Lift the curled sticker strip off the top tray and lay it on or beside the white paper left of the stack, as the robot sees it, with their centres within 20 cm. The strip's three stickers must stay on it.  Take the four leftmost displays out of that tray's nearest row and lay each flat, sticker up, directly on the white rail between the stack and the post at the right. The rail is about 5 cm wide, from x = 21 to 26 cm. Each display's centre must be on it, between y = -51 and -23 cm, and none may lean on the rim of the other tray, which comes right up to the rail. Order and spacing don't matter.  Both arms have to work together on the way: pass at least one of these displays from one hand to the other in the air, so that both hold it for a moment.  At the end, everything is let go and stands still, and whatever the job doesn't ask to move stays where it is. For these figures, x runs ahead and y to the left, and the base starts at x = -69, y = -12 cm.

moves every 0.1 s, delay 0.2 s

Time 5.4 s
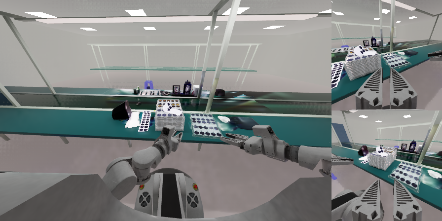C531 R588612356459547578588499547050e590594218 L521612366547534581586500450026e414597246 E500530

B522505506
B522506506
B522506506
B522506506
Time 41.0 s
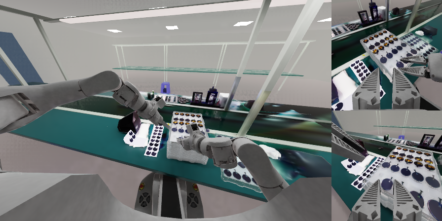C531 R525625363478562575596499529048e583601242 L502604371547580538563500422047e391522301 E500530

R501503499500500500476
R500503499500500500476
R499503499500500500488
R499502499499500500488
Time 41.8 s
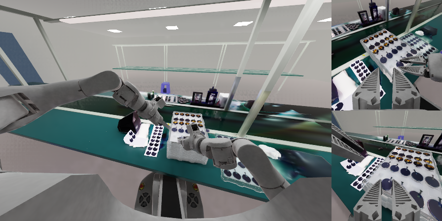C531 R525625363478562575596499528037e585600242 L502604371547579538563500422047e391522301 E500530

R506482508503500500490
R505483507503500501490
R504485505503500501490e514495505
R502491503e513495504
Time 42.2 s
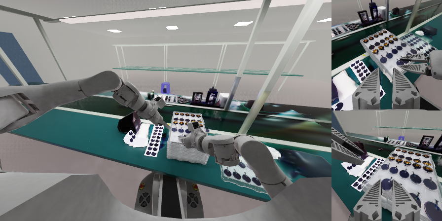C531 R526621364477561576596499529037e585600244 L502604371547579538563500422047e391522301 E500530

R503494503
R500497502
R500497502
R500497502
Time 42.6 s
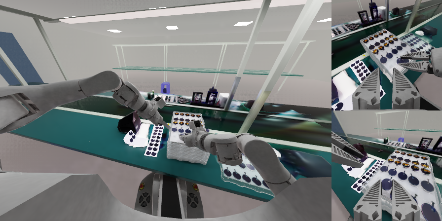C531 R527619365477560576596499530037e588599244 L502604371547579538563500422047e391522301 E500530

R500496502
R500497502
hold
hold
hold
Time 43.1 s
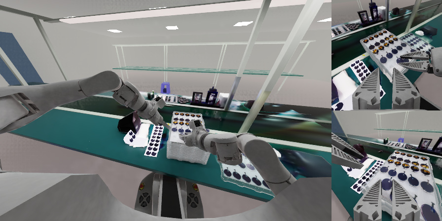C531 R527619366477560577596499529037e588599245 L502604371547579538563500422047e391522301 E500530

hold
R508500502
R517499505
R534500509499502500490
R546502512
R556503514499502499490e542475493
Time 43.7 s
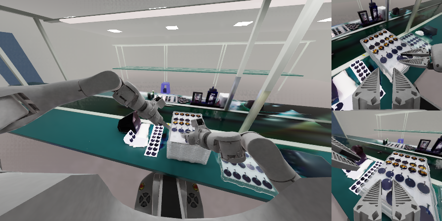C531 R532617368477559578596499529037e592597245 L502604371547579538563500422047e391522301 E500530

R562504515e544471492
R566504516498502499490
R566505516497502499490
R566506518498502499490
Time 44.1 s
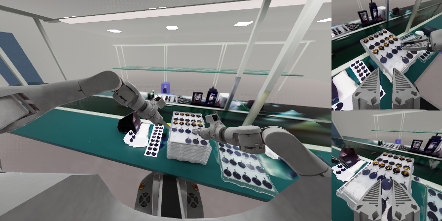C531 R554615375479559578596500527037e606589243 L502604371547579538563500422047e391522301 E500530

R566507519499502499490
R563512523498503499490
R562515527498503499490
R557518535
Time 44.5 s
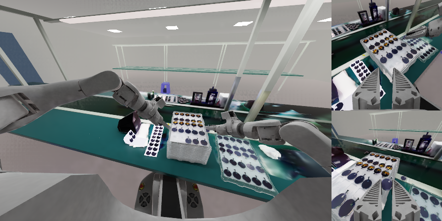C531 R580617382481560578597500524037e614581242 L502604371547579538563500422047e391522301 E500530

R553522540500503499490
R546525545500503499490
R539527550501503499490
R534527554502503499490e482510547
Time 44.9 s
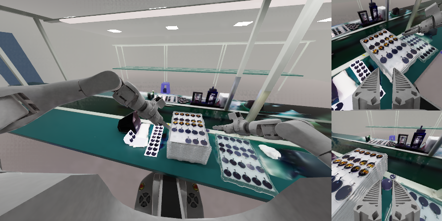C531 R600628395483563576598500521037e617577250 L502604371547579538563500422047e391522301 E500530

R528527555502503500490
R519525551501503502490
R518522547502503501490
R513521534
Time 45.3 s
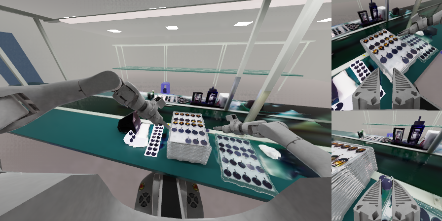C531 R612644413487564576598498519037e611580267 L502604371547579538563500422047e391522301 E500530

R507522522
R502523509
R499522503
R498517499
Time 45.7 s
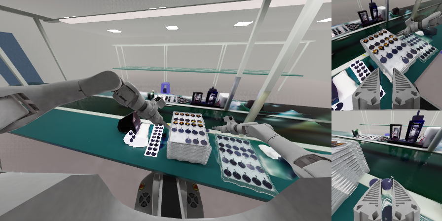C531 R618654424488562577599498516037e603581280 L502604371547579538563500422047e391522301 E500530

R498511498
R499508498
R499509497
R499507498
